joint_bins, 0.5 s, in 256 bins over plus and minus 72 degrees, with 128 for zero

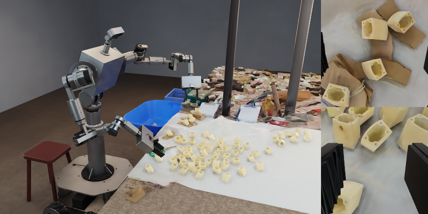R joints 132 -91 -37 -103 32 92 -37, 487 -351 89, 60 40 -69, 37 -91 -20, 44. L joints -1 26 -30 -98 -89 71 10, 482 317 179, 17 -36 -92, -90 -43 1, 72. Camera 967 -1676 858, -32 88 -34, 94 34 0

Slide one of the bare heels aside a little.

174 129 113 174 81 135 171 123 128 128 128 128 128 128 128 255
